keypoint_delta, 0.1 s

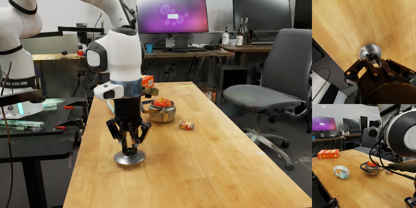R -78 392 727, 1 100 0, 93 -1 -36, 24. Camera 435, 0 33 95, 100 0 0

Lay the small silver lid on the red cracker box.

R495462503519500492474502510
